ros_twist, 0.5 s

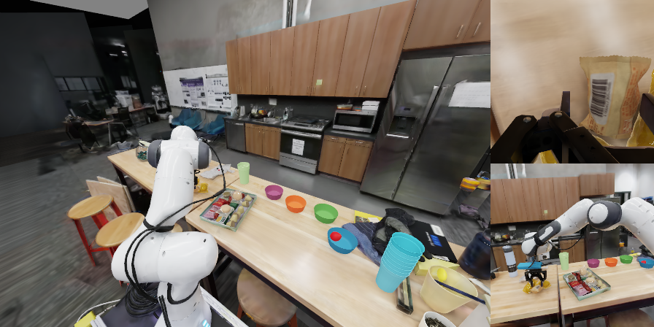R 497 518 61, -15 4 -99, 36 93 -2, 65. Camera -127 -335 701, 75 49 -44, 52 -85 -5

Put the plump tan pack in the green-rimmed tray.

twist: {linear: {x: -0.008, y: 0.003, z: -0.055}, angular: {x: 0.00, y: 0.00, z: -0.01}}
gripper: {position: 0.065}
